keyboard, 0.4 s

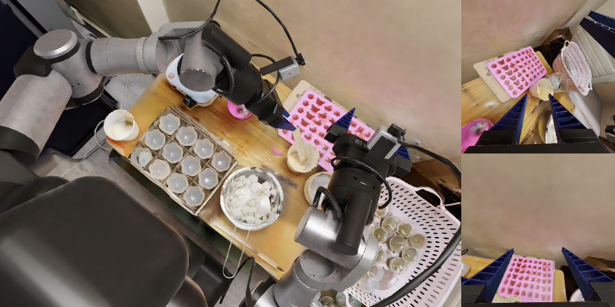R 299 671 197, 45 30 84, 88 0 -47, 103. L 138 767 231, 73 64 -24, 19 -52 -83, 47. Camera 935, 0 98 19, 100 0 0

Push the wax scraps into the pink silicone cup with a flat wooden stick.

L> d15 f24 s11 x1
